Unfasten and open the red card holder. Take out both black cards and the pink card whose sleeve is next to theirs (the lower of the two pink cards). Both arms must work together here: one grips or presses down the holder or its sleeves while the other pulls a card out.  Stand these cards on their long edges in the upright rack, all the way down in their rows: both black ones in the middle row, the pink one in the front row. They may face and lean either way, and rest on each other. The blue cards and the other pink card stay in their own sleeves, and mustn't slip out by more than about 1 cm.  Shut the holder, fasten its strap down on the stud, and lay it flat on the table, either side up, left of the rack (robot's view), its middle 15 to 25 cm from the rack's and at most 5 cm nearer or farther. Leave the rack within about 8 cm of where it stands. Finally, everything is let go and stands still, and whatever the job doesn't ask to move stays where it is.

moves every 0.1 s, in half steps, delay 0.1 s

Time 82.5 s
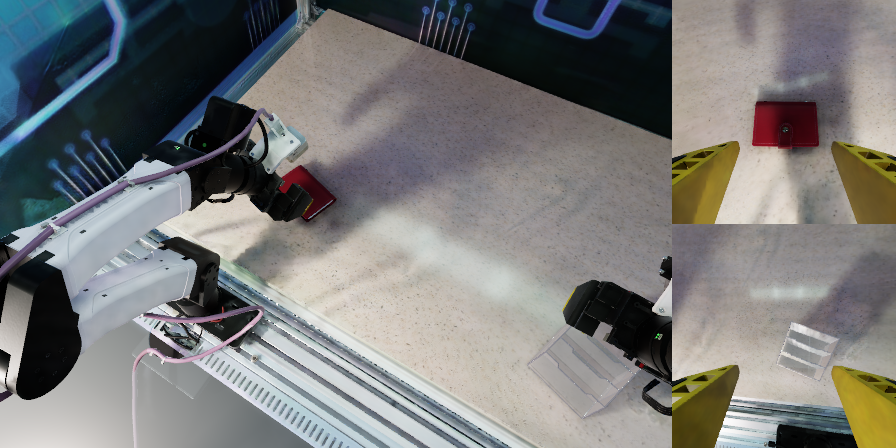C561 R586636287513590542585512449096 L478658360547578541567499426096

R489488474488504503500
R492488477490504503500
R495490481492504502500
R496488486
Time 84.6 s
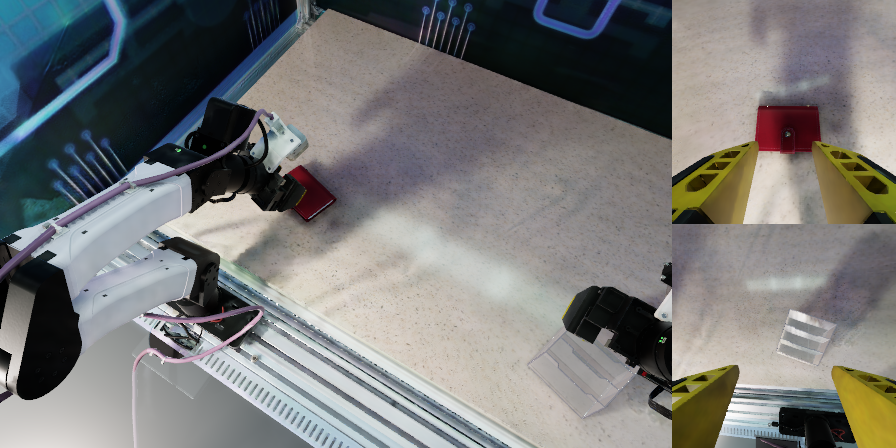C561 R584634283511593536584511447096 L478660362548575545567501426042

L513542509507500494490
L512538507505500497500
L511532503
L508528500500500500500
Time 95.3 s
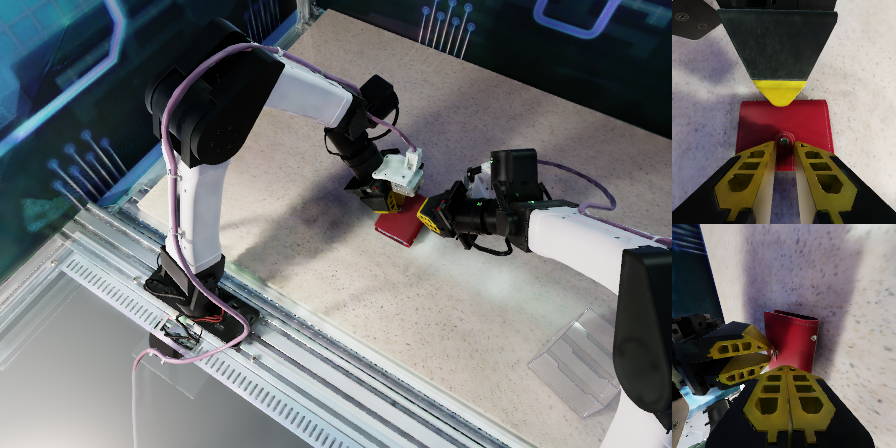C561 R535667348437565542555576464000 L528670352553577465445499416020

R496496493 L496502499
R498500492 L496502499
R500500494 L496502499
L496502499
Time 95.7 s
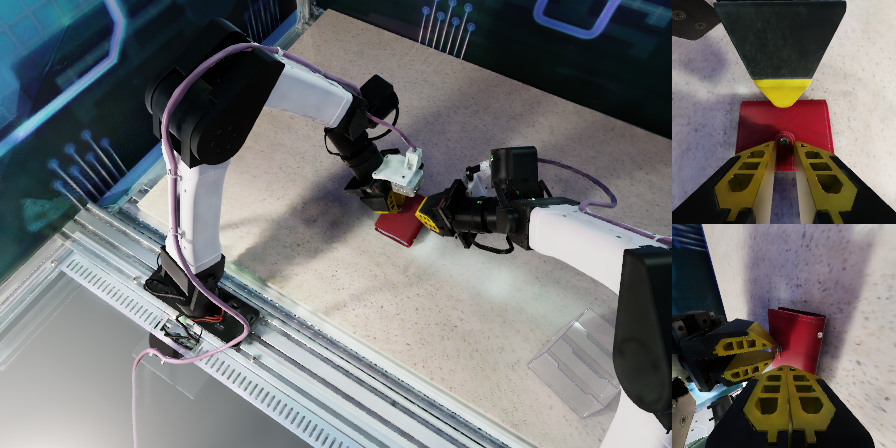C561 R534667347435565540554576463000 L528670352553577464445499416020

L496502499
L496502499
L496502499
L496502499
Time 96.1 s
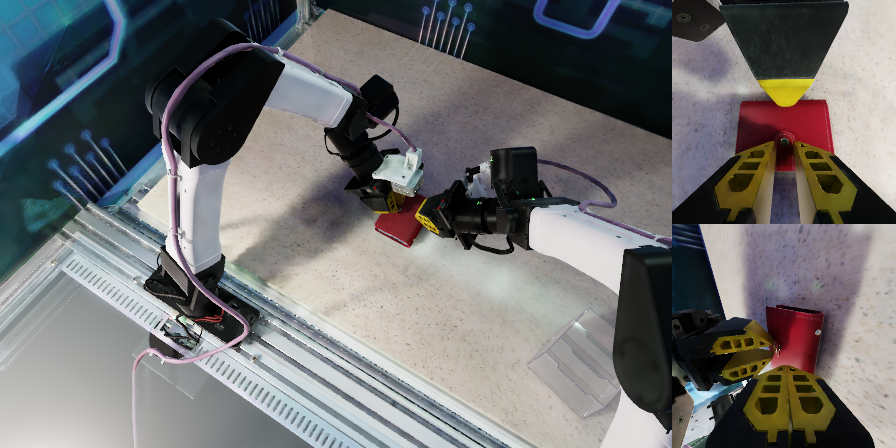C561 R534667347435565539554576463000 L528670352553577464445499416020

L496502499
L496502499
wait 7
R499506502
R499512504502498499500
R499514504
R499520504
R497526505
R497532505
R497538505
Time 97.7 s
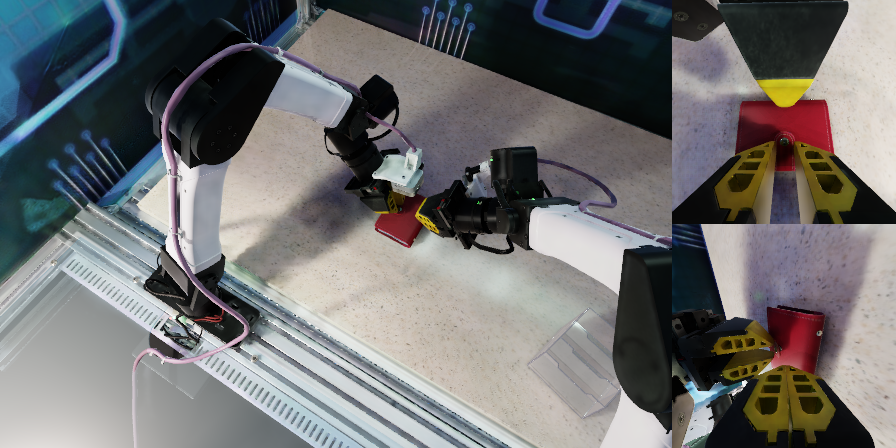C561 R534667348435565540554576464000 L528670352553577464445499416020

R496538501
R498532499
R498528499
R497528497
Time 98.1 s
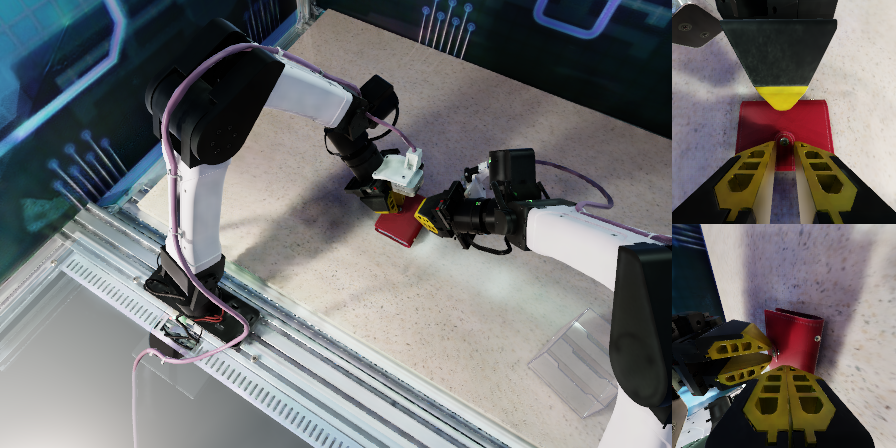C561 R534669348435565540554576465000 L528670352553577464445499416020

R497528497
R497528497
R498526494
R498518494
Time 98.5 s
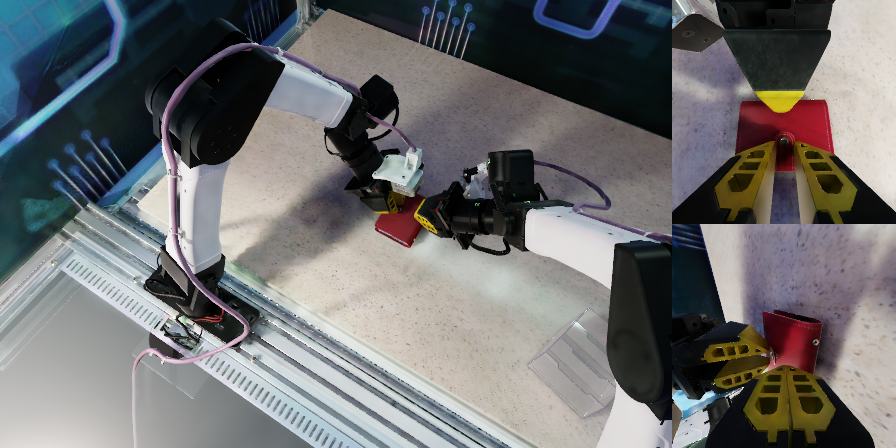C561 R534671349435565540554576464000 L528670352553577464445499416020

R498512494
R498506494
R498506494
R498506494
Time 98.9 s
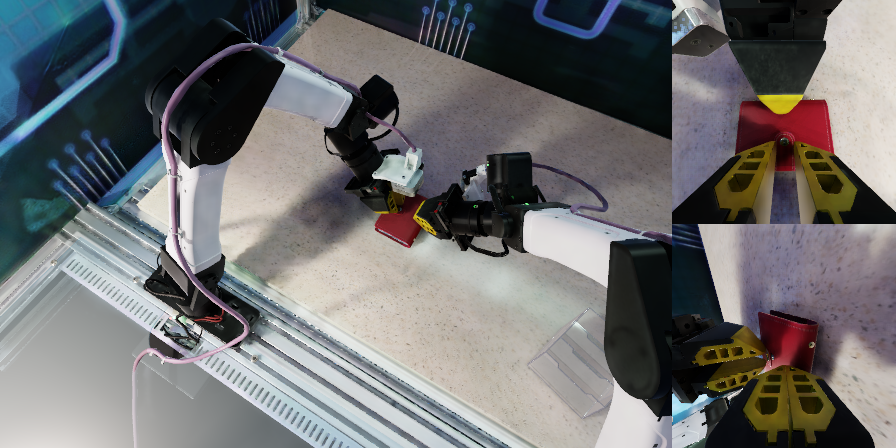C561 R534671349435565540554576465000 L528670352553577464445499416020

R498506494
R498506494
R498506494
R498506494
R498506494
R498506494 L496498499493500489500
R498506494 L494494502486500477500
R498506494 L494490502476500465500
R500506494 L496488499472504456500
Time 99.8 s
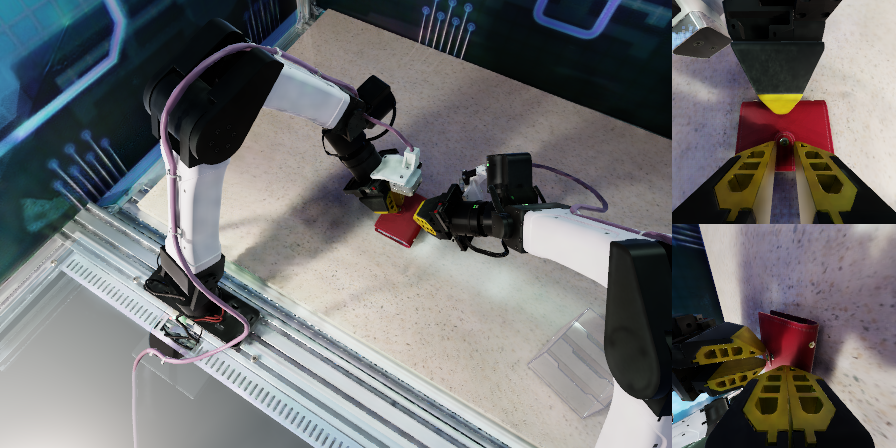C561 R533671348435564540554577465000 L527669352558572462446499416020

R501506496 L496486501470504450500
R505506497 L501484504469504446500
R506506498 L502484506469504446500
R506506498 L500484506471502445500
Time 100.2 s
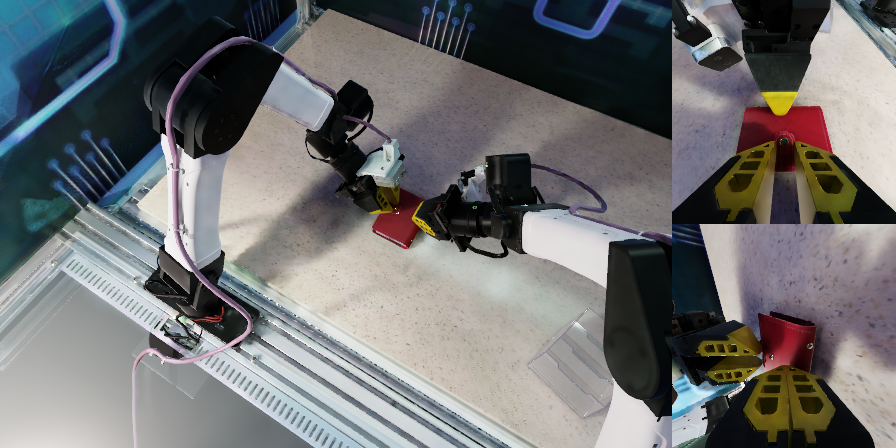C561 R533671348434564540554577466000 L525668352572550452446498416020

R506506498 L498484507471502445500
R504506499 L498482507471502444500
R504506499 L500484506481502457500
R504506499 L502488506488502470500
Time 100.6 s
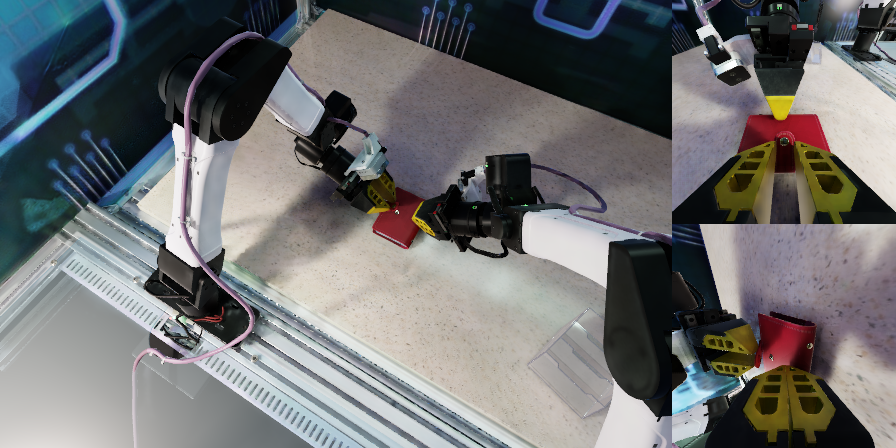C561 R533671348434564540554577466000 L524667353580530447445498416020

R503504497 L502490508495500481500
R503504497 L502490508498500484500
R502504499 L502490508498500484500
L502490508498500486500
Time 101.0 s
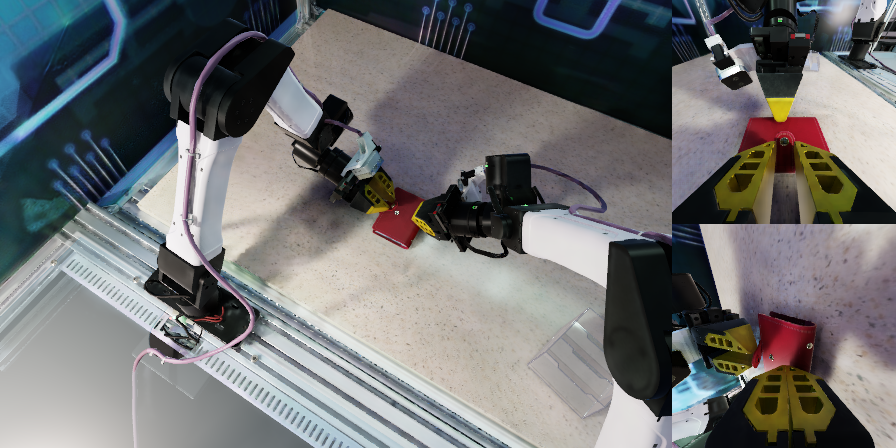C561 R533671348434564540554577466000 L524667353580527447445498416020

L502490508498500486500
L504492507501500489500
L503492505502500491500
L503492505502500493500
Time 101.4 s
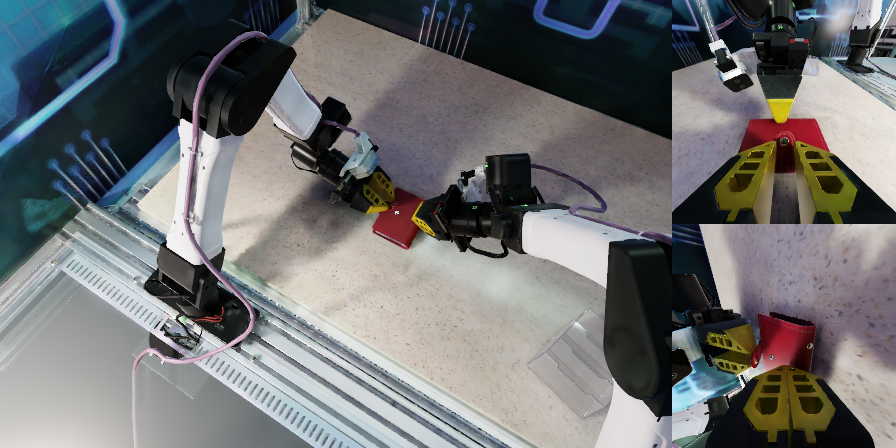C561 R533671348434564540554577466000 L524667353581523447445498416020

L504492507503500495500
L503494505
L505494505
L503494505
L503494505
L503494505
L503494505
L503494505
L503494505
L503496505
L503496505
L503496505
L505496503
L505496503
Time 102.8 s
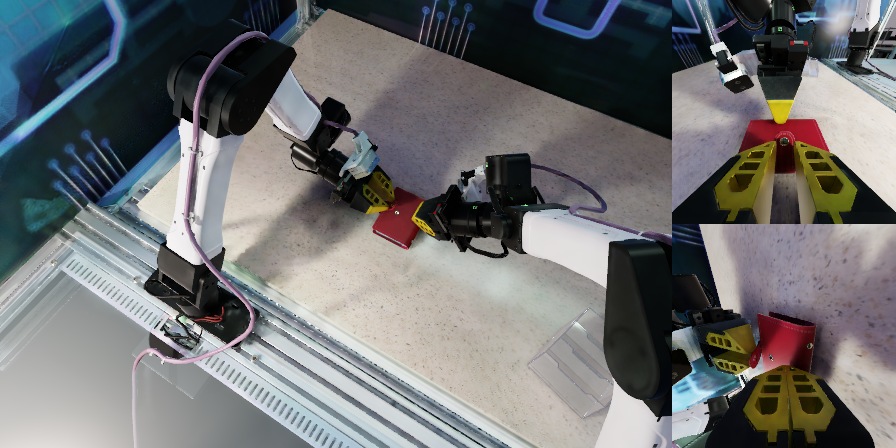C561 R533671348434564540554577465000 L524666353581523446445498416020

L503496505
L503496505503500497523
L503496505503500497523
L503500503504500499514
L498506501
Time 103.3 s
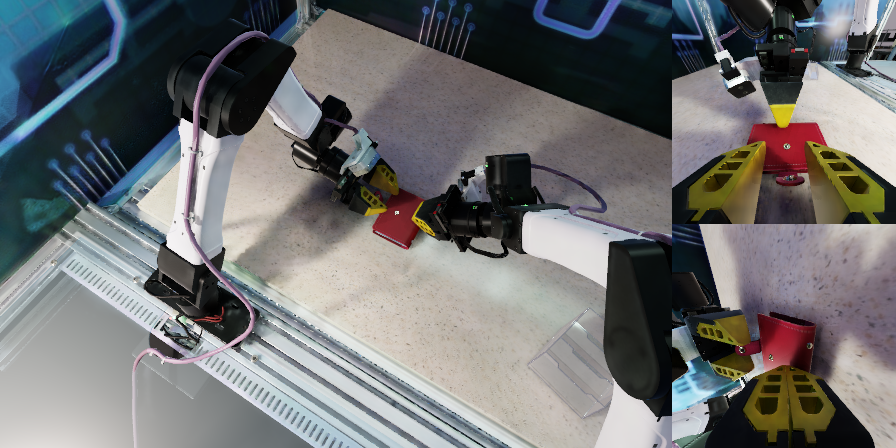C561 R533671348434564540554577466000 L525665354582520446445500416042

L498508499
L498508499
L498508499
L498508499
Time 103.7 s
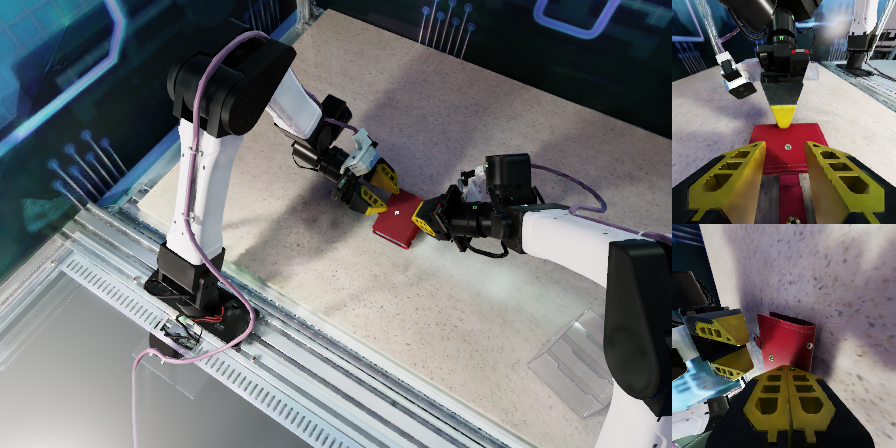C561 R533671348434564540554577466000 L525665354582520446445501416042

L498508499
L498508499
L489500499508500516494
L481492497515498527494
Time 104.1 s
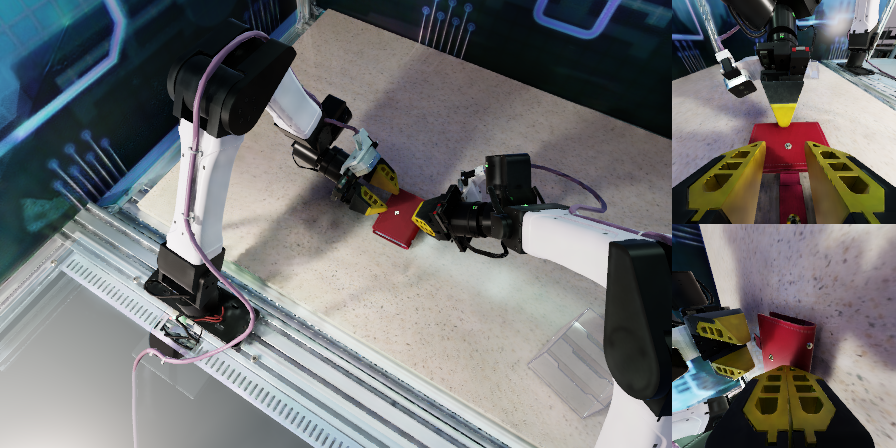C561 R533671348434564540554577466000 L525666354582523447445500416040

R509484496 L474482496522498536500
R516464492 L473468499526500537500
R538450478497500497500 L470470495527500539500
R554436463494500493500 L467478494523500541500
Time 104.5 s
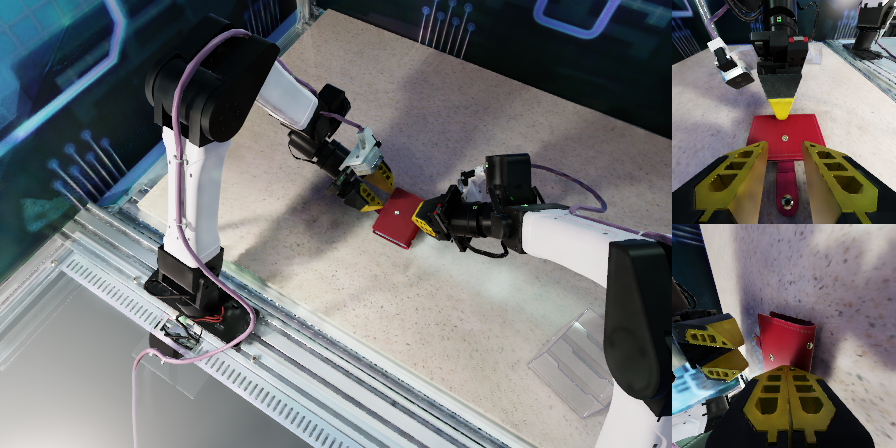C561 R533671347434565538555576465000 L521663354577542452447502416037

R552434470498500492500 L474484494517500533500
R559426472504500491500 L478484493516502531500
R557416475510496491500 L478482493517502533500
R554414478513496493500 L480478493516502529500
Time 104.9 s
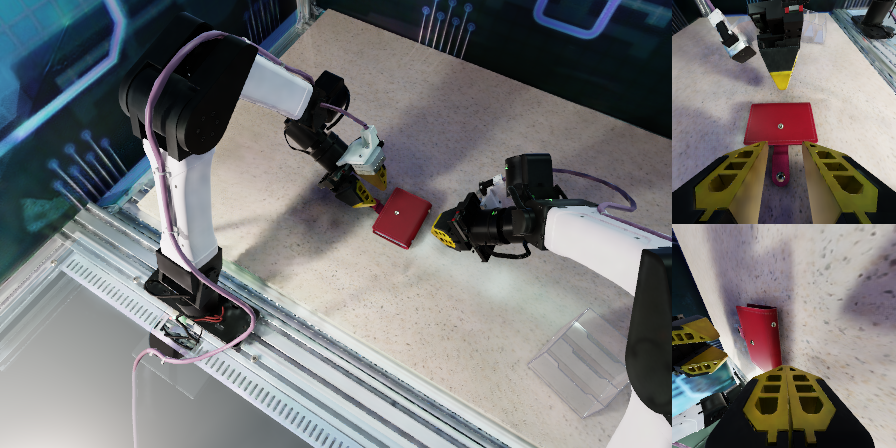C561 R543670339439573531559568456000 L518663354569558457447500415037

R564410475512498491500 L486476495486480535500
R567412472510496489500 L490482494455456543500
R559416474510496489500 L493488496445448543500
R564414475512496489500 L497486495433436546500
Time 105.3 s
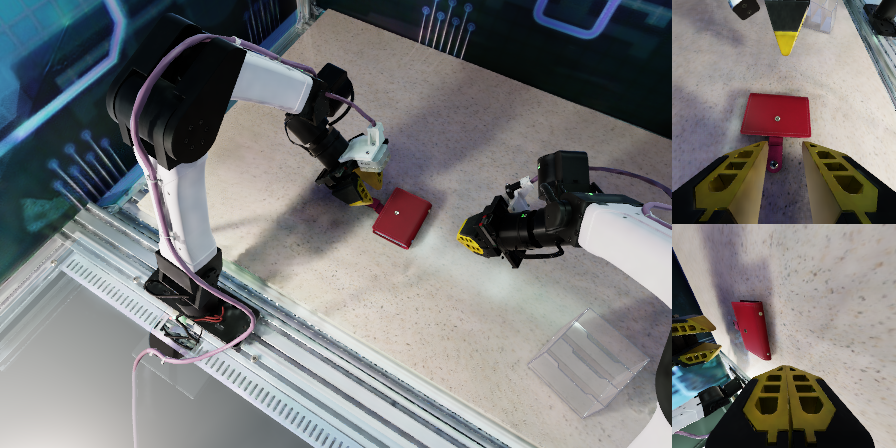C561 R553665333443577528562563453000 L516662354565564459460483410037

R561408480513496488500 L499484496432434547500
R561404486516496490500 L501482496431434545500
R542412502544460478500 L501482496422424549500
R521426511568424468500 L503482497411412556500
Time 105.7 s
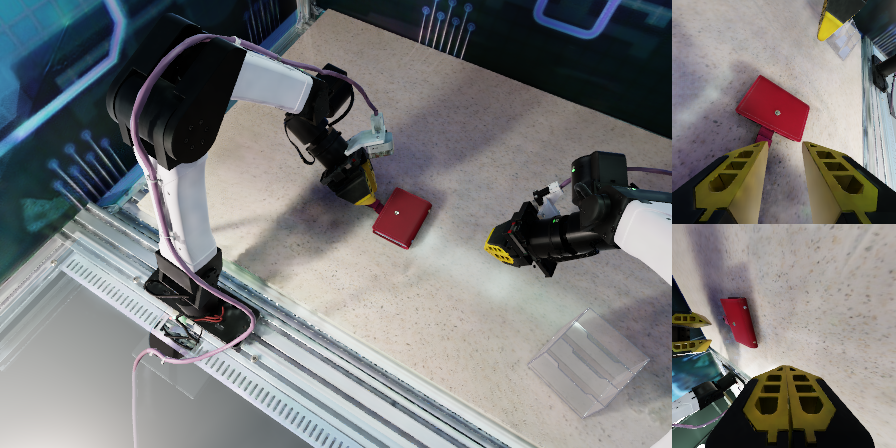C561 R562661327447581525570558459000 L516662354564565459503444417037

R506434517587394461500 L503482497401404563500
R506436521599380458500 L503482497397398564500
R505434526604374454500 L506494490424426549500
R503434528608372453500 L511506485452454531500
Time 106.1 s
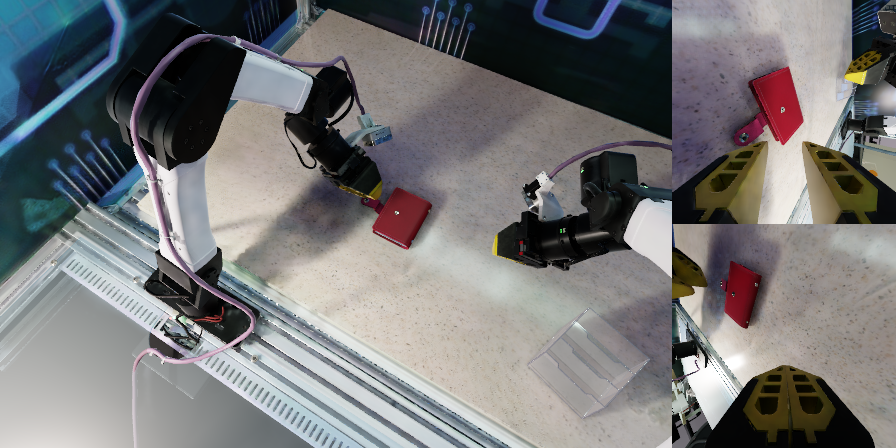C561 R563661326448582523585548523000 L516663354565564458549424458037

R504434530587406467500 L511506485477478514500
R504432530581412471500 L508514483489488507500
R502432531577418472500 L507518486495494503500
R501432529576422474500 L509520485
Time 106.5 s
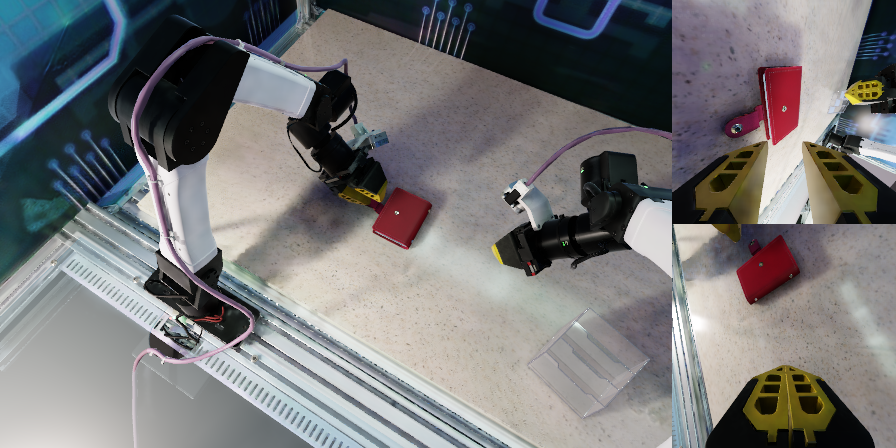C561 R563661326448582523572527564000 L517664352564564458555423468037

R501432529563440480500 L510514489
R501432529550462487500 L506518492
R501432529540478494500 L503520495
R501432529532488498500 L503520495
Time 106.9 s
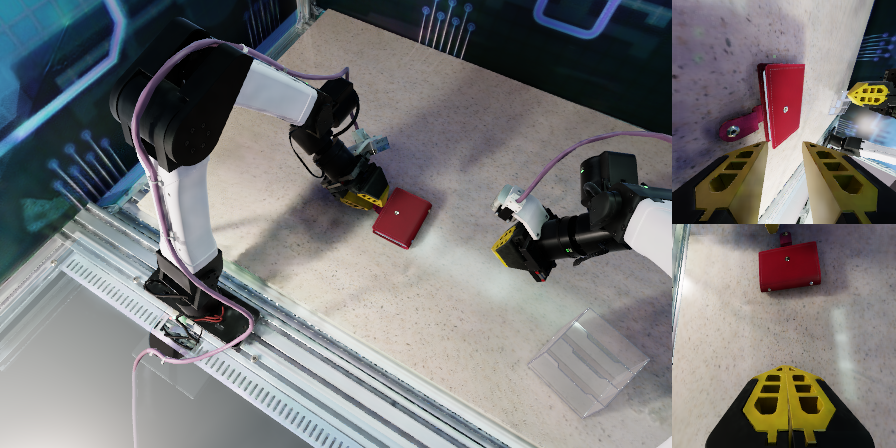C561 R563661326449583523555511583000 L518666352565564458555423468037

R501432529529494499500 L501524496
R499432529527496501500 L500526494
R501432529525498502500 L500522494
R499438527523500502500 L500518494
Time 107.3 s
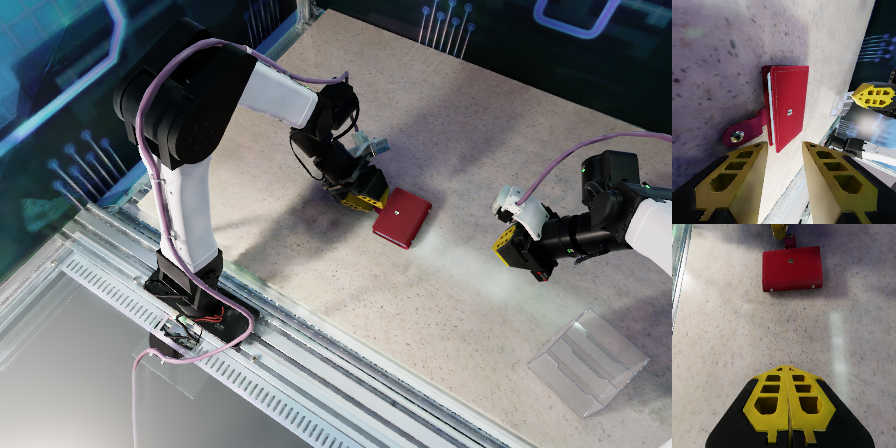C561 R563657328449582527553505585000 L518668352565564458555423468037

R497454521517500504500 L500512494
R497476513509500504500 L500512494
R496492507 L500512492
R497500505 L500512492
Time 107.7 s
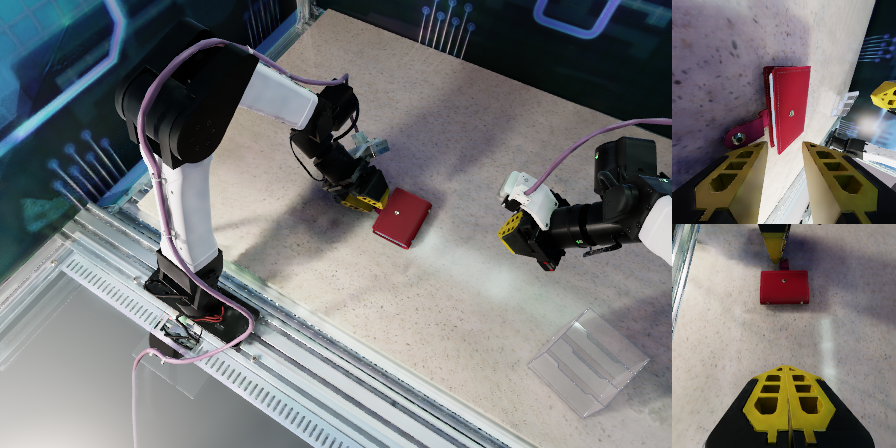C561 R563653329449580531553501585000 L518668351565564458555423468037

L498510494
L499506498
R501504502 L499506498
R502504501 L499504498
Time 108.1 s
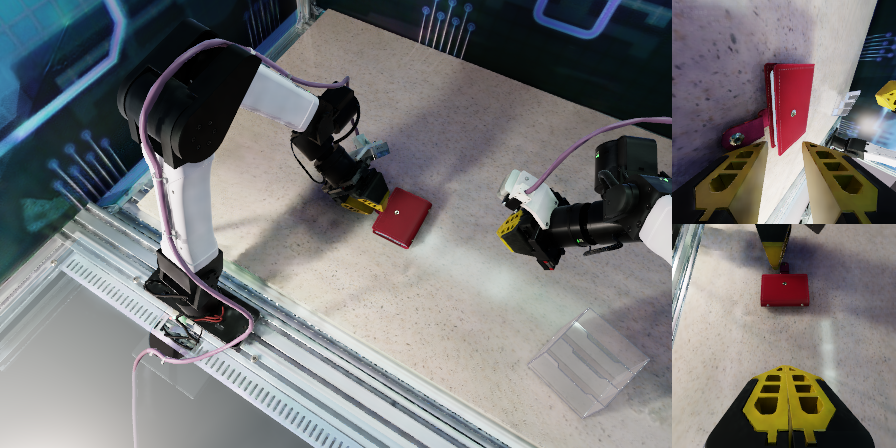C561 R563652329448579531552501585000 L518669351565564458555423468037

R502504501
R502504501
R501504502
R501504502
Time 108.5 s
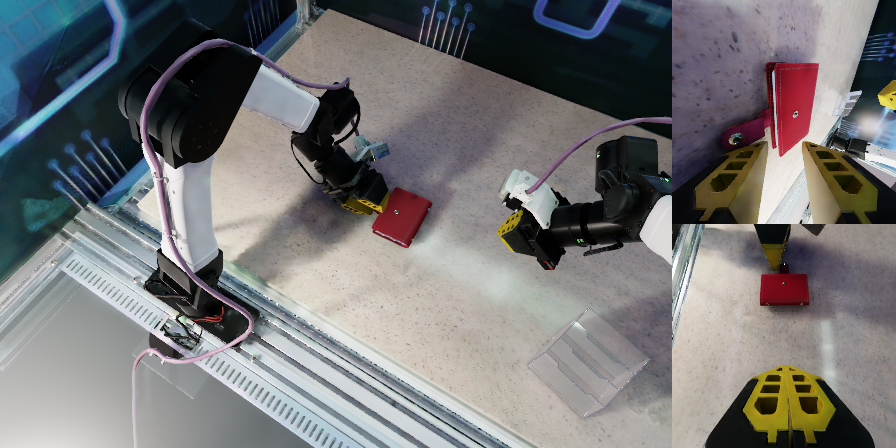C561 R563652330448579531553501585000 L518669351564564458555423468037

R500504500
R500504500
R500504500
R500504500
R500504500
R500504500
R500504500
R500504500
R500504500
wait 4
L502502493
L505504488
L511504485
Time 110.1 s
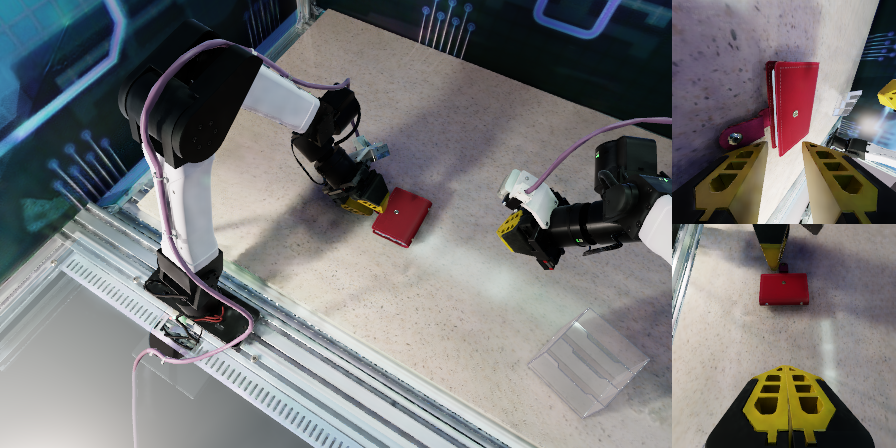C561 R563653330448579531553501585000 L518670349564564457556423468037

L514500490
L517496495505496497500
L518494499505496497500
L515492502506496498500
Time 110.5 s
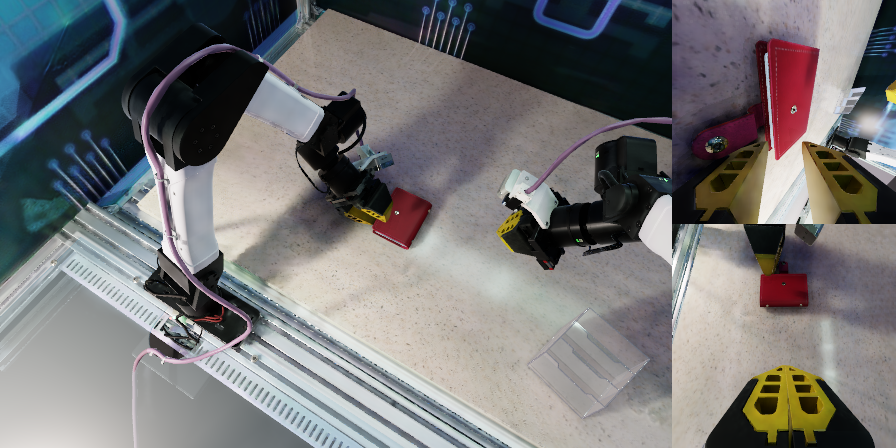C561 R563653330448579531553501585000 L520671347564564456556423469036

L507494504506496498500
L504482507504496499500
L502472508
L508462506
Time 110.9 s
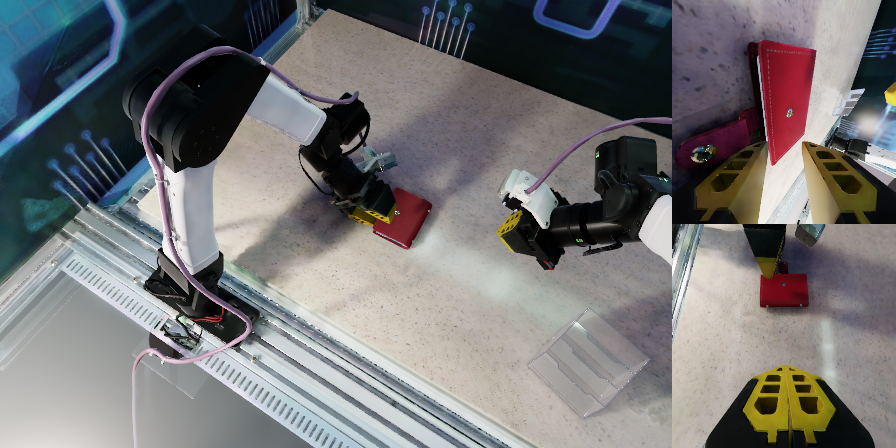C561 R563653330448579531553501585000 L521671346564564457556423469036

L514452507506498498500
L520442507505498497500
L528434511507498494500
L537432515507498494500
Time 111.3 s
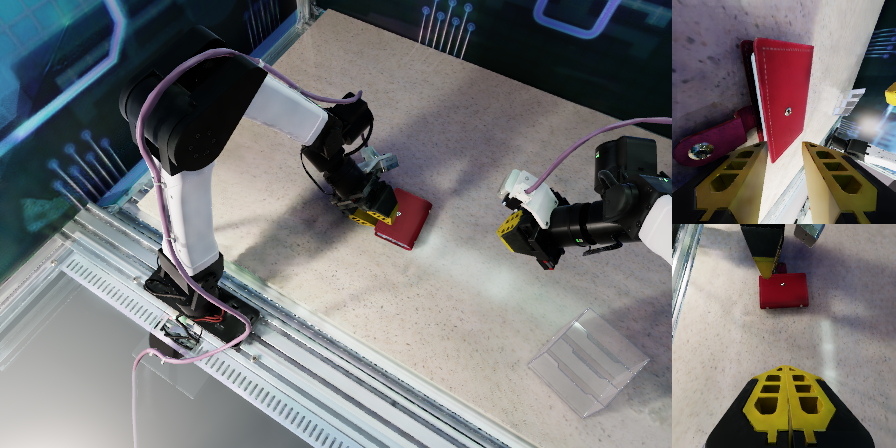C561 R563653330448579531553501585000 L522669345562565456558424470036

L541432516506498492500
L543434516506498492500
L543434516506498492500
L545436513507498494500
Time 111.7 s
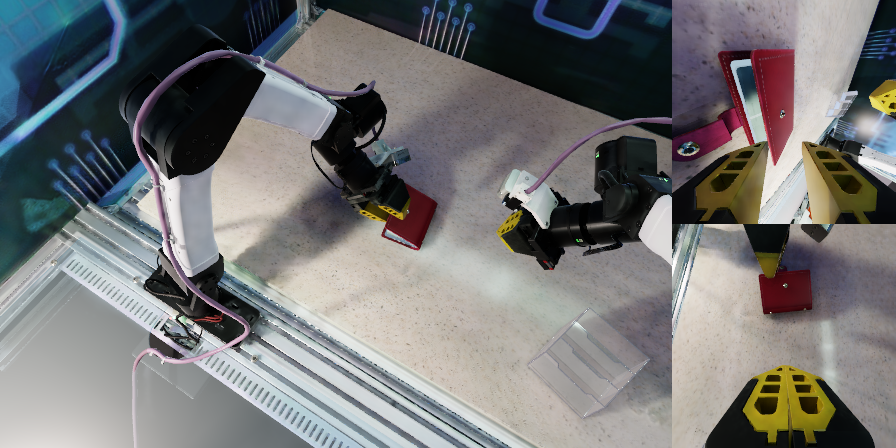C561 R563653330448579531553501585000 L527665345562565456558424469036

L547438513507498494500
L548444508507498494500
L547450506505496495500
L548458502505496495500
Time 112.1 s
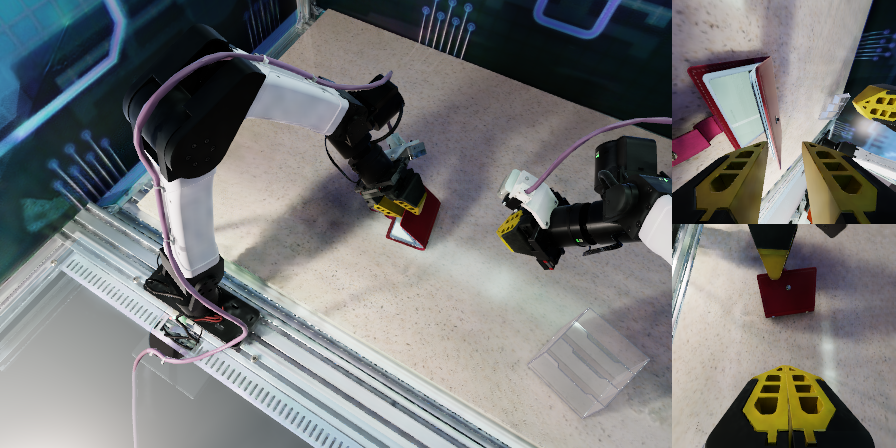C561 R563653330448579531553501585000 L533660344562565457557424468036

L549464500505496495500
L553470499505496495500
L558474501506496492500
L561482503509496494500
